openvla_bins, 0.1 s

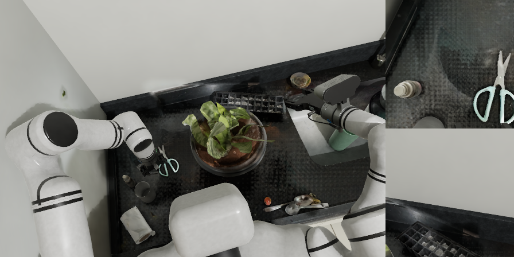R 323 -101 828, -28 -36 89, 89 -44 10, 62. L -130 136 914, 0 38 92, 82 -54 22, 52. Camera 960, -11 -47 -87

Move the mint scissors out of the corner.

128 128 128 128 128 128 255 135 130 133 125 134 130 213
